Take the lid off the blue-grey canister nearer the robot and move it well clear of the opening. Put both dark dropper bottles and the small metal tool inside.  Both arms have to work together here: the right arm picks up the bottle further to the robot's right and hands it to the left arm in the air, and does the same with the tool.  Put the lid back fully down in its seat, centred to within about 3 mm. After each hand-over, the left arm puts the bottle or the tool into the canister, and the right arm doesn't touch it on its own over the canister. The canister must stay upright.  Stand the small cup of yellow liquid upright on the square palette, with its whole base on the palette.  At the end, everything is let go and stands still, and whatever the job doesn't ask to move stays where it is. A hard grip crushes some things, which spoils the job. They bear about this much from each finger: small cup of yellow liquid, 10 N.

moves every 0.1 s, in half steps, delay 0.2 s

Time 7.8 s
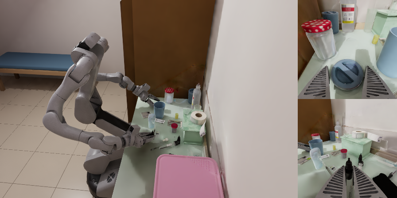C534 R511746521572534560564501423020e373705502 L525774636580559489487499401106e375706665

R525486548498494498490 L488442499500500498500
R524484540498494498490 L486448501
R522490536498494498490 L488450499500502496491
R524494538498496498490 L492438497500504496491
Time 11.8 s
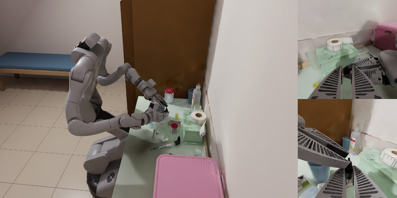C534 R535741571560535572579492439020e400714502 L533731569571549448442498419028e418720662

L512506497
L510506497
L510506495
L508506497
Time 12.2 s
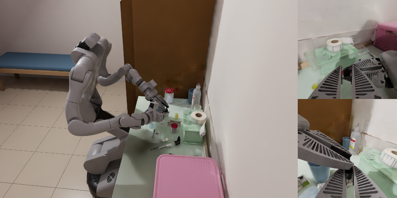C534 R535741571560535572579492439020e400714502 L535732568571549448442498419028e420720661

L506502501502500500472
L502502502502500500472
L500502502500500500486
L500502502500500500488
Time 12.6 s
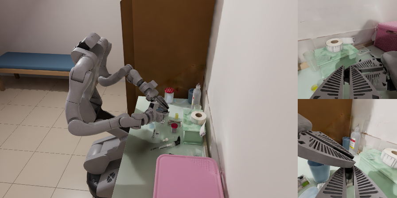C534 R535741571560535572579492439020e400714502 L536732567571549449442499419014e421721661

L500502502500500500488
L500502502500500500488
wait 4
R500500500500500498520
R500500500500500498521
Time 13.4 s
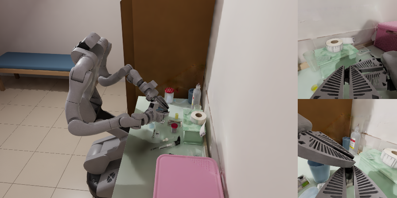C534 R535741571560535572579492439020e400714502 L536732567571548448442499419013e421721661

R500500502500500500515
hold
hold
hold
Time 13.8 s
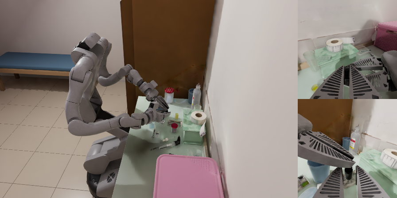C534 R535740571560535572579491439039e400714502 L536732567571548449442499419013e421720661

hold
R493496491 L508478519498498498490
R486492481 L516456539496496496490
R485494485 L511460529
R485494491 L491476535496496500490
R485490489 L479482554494494503490
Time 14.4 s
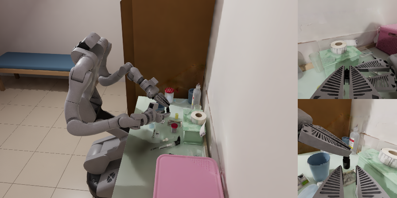C534 R534740569560535572578491438039e399714502 L538728572572547449443498418013e420720662

R483490488 L472490563492492505490
R483494486502502500500 L468498561493492507490
R482496482 L466502562493492507490
R482496482502502500500 L468504559495492507490
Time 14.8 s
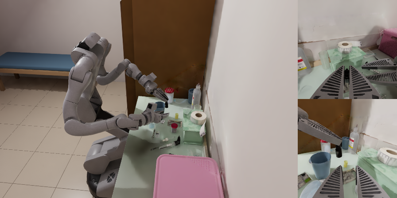C534 R532739566561535571578491438039e396713500 L536725584574546451448494415013e413719665

R482496480502504500500 L471526549499492510490
R478498476502504502500 L474546541501492514490
R482500480 L481544528501494512490
R482500480502504500500 L489552511503496512490
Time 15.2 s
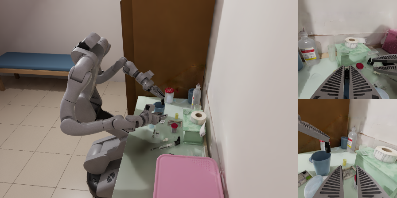C534 R529738561563535570576491436039e392712500 L530728596574550455454490412013e402717667

R481500474504506500500 L496568500507498513490
R482502482 L498554496505500510490e513502505
R484506477504506500508 L504548496505500508490
R485510467504510500508 L506558495507500509490
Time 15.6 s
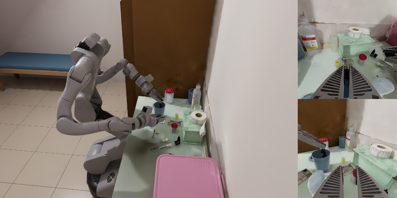C534 R526738556565534568574492433039e386710501 L528740598571557458457488411013e401717666

R482516464504512502505 L505554493507500509490
R482516464504514502500 L504546498505500508490
R484516463506514501500 L502524498502500504514
R484516463506512501500 L502506498500500502507
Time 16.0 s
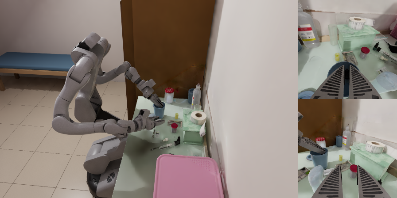C534 R524740549570533564569493428046e380709503 L528751598567563461458489410014e404718667

R484516461504512502500 L502498498500500500506
R484516461504514502500
R484516463504514500500 L502468500505508489500
R487516465504512500500 L502438502508514479500
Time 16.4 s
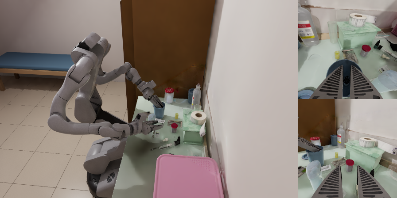C534 R521744542575532558562496422046e374708506 L529753598566564461458489410020e405718667

R490512475504508500500 L500446500508512481500
R492510479502506502500 L500456482503508488506
R492510477502506500500 L504446459497508490506
R492514475504508500500 L509436453497508488505
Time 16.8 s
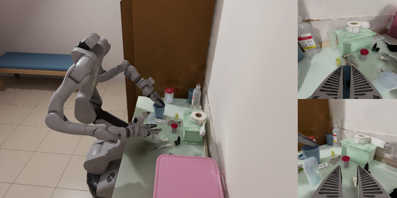C534 R519746536579530553557498418046e370708510 L529744597569559459451497413021e405716673

R494508484 L507460473497504492500
R494506484502504500500 L515482464
R494508478502506500500 L518494442500502498500e546514473
R492512475502508500500 L523494429e555514467
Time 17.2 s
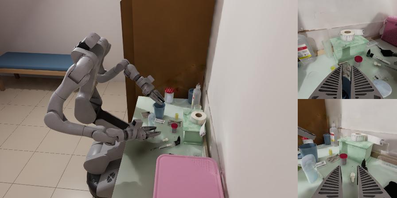C534 R518749532581530551553499415046e369707512 L530736590571555455447498415025e410717671

R494508482 L518496456
R494510484 L518498454
R494514482502504500500 L520506440
R494516480 L525506431
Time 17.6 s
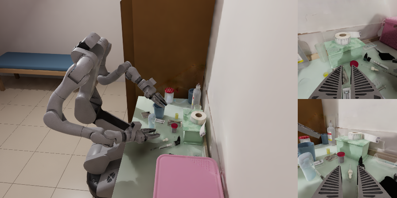C534 R517751529583530548550500414046e367707513 L533736579571554455447499415025e418720665

R495510486 L520500454
R497510486502504500500 L519498452500502498508
R496514484 L522504440500502498508
R494518480502504500500 L527504429500502500505
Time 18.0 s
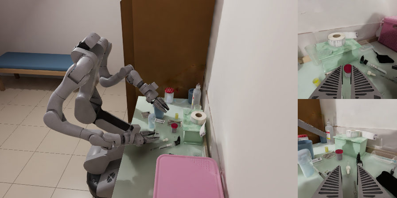C534 R516754526583529547548501413046e367707514 L536738567570555454446499416027e424721657

R497510488 L520500454
R499508492 L520502454
R499512488500502498500 L522514442
R497516486 L525518431500502500500
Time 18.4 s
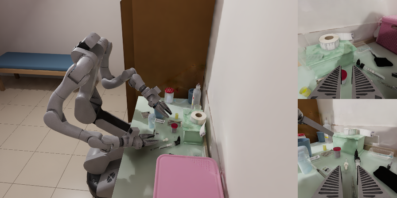C534 R514758523584530545546502411046e367708515 L540740556570555454445499416032e430721649

R499510494 L520508454
R500508496 L520514458500500500500
R500512496 L521528450500500502500
R499514494 L519530448
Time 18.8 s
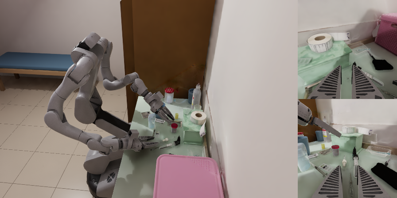C534 R514761520585529544545502411046e368708515 L544744546569556454445499417032e435720643

R500508496500500500500 L518520458502500502500
R500508496 L515518468e529492487
R500508496 L514516475e524492496
R500506498 L513516485
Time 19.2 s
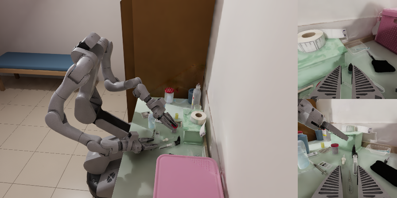C534 R513764519585529543545502411046e369709516 L547750537568558454445498417032e439719637

R502504500 L507514485502502502500
R502504500 L505510485
L503506488
R500500500 L501506488
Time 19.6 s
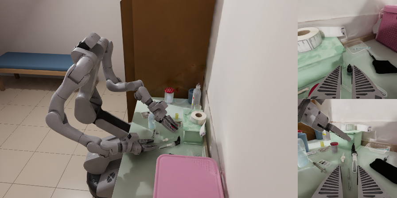C534 R513765518585530543545502411046e370709516 L550754535567558455445499417032e442718636

R500500500 L501504488
R500502500 L503504488
L503504488
R502500502 L501502488e517496504
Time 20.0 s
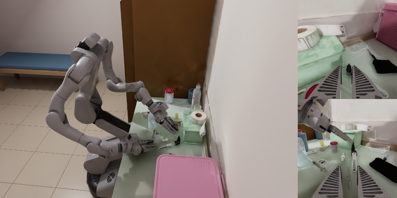C534 R513766518585530543545502411046e370710516 L550756534567559455445499417032e443717636

L499498490e515496505
L504498500
R500498502
hold
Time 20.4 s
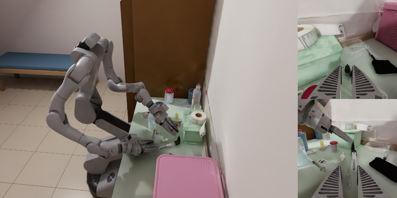C534 R513767518585530543545502411046e370710516 L550757532567559454444498417032e445717636

hold
hold
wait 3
R509516505500504500472 L509510493502500504500
R519534510500506500472 L521520486
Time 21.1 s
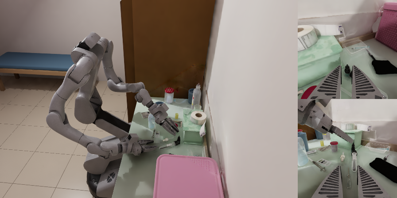C534 R513766518585529544545502411046e371710516 L550756532567559454444499417032e445717636

R519532506502504500488 L525520484502500504500
R514522501 L523518486
R508516499 L519512486
R502510500 L515512490498498502500
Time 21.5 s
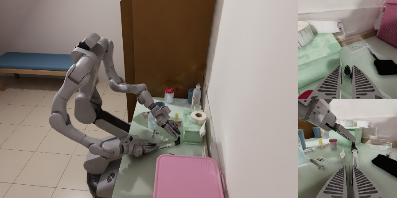C534 R516772520586529542543502410017e373712518 L554761529566561456444500417032e449715634

R502504498500500498483 L510506495498498502468e518492500
R500502500500500500483 L504500498500500502468e515494505
R500502500500500500495 L504498502502500500486
R500502500500500500495 L500500500500500500487
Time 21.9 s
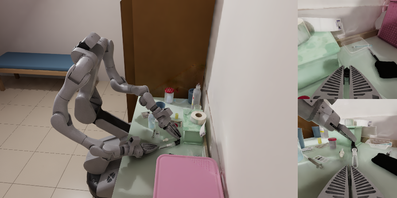C534 R516774520586529542543502410006e375713518 L556763527565562456445498417014e452714633

R498502500500500500495 L500500500500500500487
L500500502500500500487
R500480500 L500470502
R500458500 L500440504
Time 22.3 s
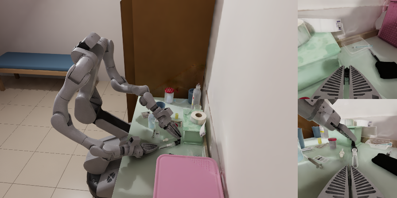C534 R516774520586528542543502410006e375713518 L556763528565562456445499417014e452713633

R498448496 L485430511
R496448496 L468436517496500496490
R496470496 L475468512e486510517
R496492496 L488496505e499504512
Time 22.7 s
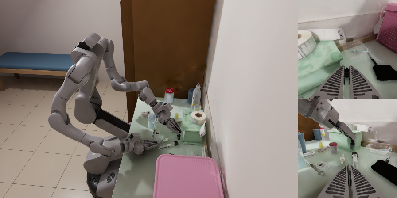C534 R517765520586528542544501410006e372711518 L554752529566561456445499417014e452713632

R497500494
R499500494
hold
hold
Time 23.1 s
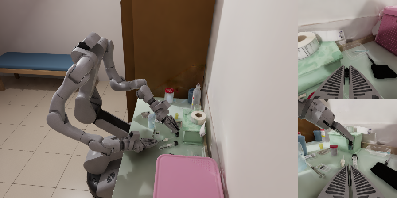C534 R516763520586528542544502410006e370710517 L552750531566560455445498417014e450714634

hold
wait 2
L490480519500498498490
L482458540497498494490
L480464540
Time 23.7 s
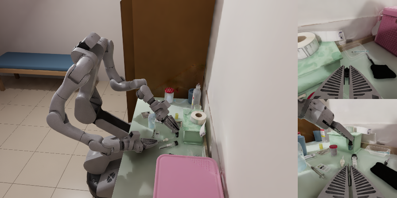C534 R516763520586528542543502410006e370710517 L552748531566560455445499417013e450715635

L480470546498496496490
L479464552498494496490
L476462559498494496490
L482474542e485508528
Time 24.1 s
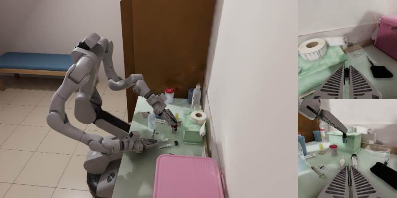C534 R516763520586528542543502410006e370710517 L548739538569556455446499416013e445717639

L482482546500496498490e485506532
L484476562501494494490
L478474566501494494490
L483486548
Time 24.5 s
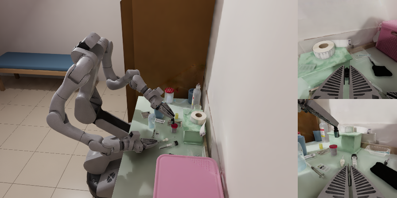C534 R516763520586528542543502410006e370710517 L544732548572553456448499414013e441719644

L485490552502494498490
L480488564502492496490
L477488573502492496490
L485496554502494498490
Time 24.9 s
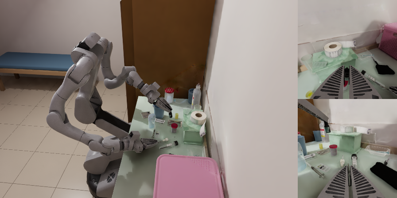C534 R516763520586528542543502410006e370710517 L540727558576551459451501413013e435720649

L485500556504494498490e482498540
L483498570506492497490e475496551
L481496578506492495490
L485500552504494498490
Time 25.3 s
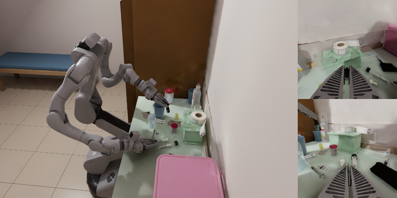C534 R516763520586528542543502410006e370710517 L537725570579549463455504411013e429721657

L483504552504494498490
L482500566504492498490
L481500576504492498490
L485502552502494498490e473484549
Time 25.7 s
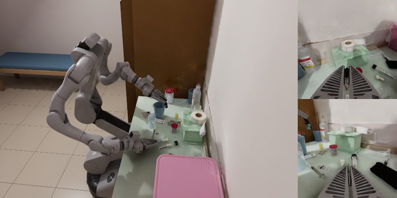C534 R516763520586528542543502410006e370710517 L533725582581548468459507409013e423719665

L482518546504494502490e474484545
L484532560507492505490
L482534562505492506490
L488552539505494510490
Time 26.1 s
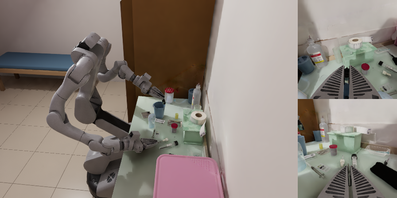C534 R516763520586528542543502410006e370710517 L530726593583549473464510407013e416717674

L496570520506496516490
L501566514503496514490
L507564509503498512490e512500503
L511572505503498514490e520500502
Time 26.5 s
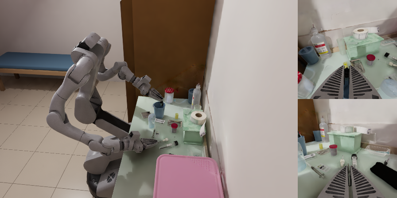C534 R516763520586528542543502410006e370710517 L528736600580556478467510406013e412715677

L513548509503498510490
L509536507503498508490
L504544504503500508490
L502532502501500506514
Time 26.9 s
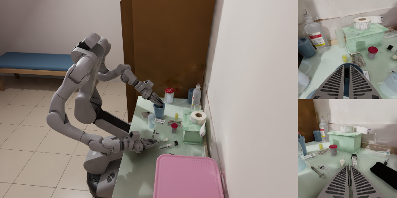C534 R516763520586528542543502410006e370710517 L529748601576562479466509406013e414716676

L502512502500500502509
L502502500500500500507
hold
hold
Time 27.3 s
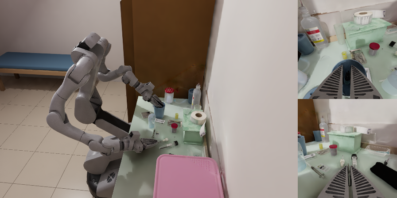C534 R516763520586528542543502410006e370710517 L530752601574564480466509406021e415716676

hold
hold
hold
L500470498490496497500
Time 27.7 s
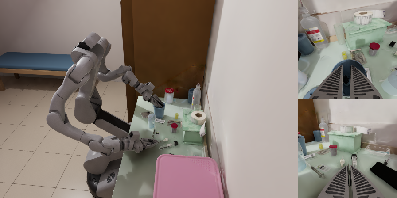C534 R516763520586528542543502410006e370710517 L530752601574564480466509406021e414716676

L497440492477492492500
L495450492479492492500
R500474504 L491448491484502483500
R501448508 L493428491485508473500e467444590
R500434518 L491432489483510470500e461432596
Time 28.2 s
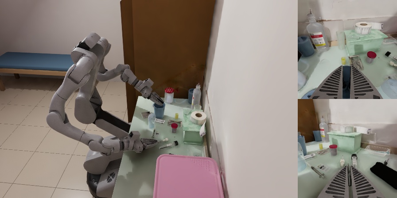C534 R516762520586528542543502410006e370710517 L530743599578557475469500405021e409714679

R500436524502496498495 L491446487481512472500
R503434530504494496495 L490470481476512478500
R505432534504492496495 L492484479472512485500
R503456526502494496495 L495494488481506492500
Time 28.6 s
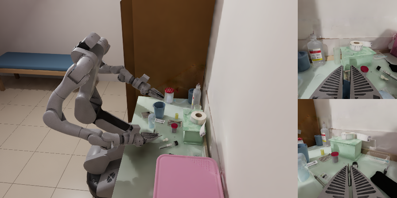C534 R517750522586527543544502410006e366707515 L529729595585535462462493408021e402703693

R505464536503492494495 L497496488479506492500
R509458551507488489495 L498494478471510491500
R510462543505490489495 L499500488479506494500
R514464545505488487495 L501498488478504496500
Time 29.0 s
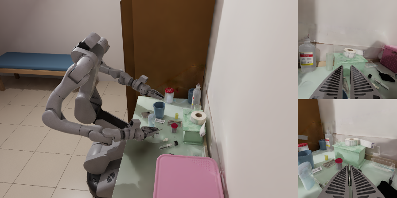C534 R518741528585523547548503412006e366707514 L529726591585520451454481413021e398699696

R518462561509484485495 L500494476469508495500
R516468541505488489495 L503496486480506496500
R516472541505488487495 L505496489478504504500
R518472561508484483495 L502494480469508509500e496516478
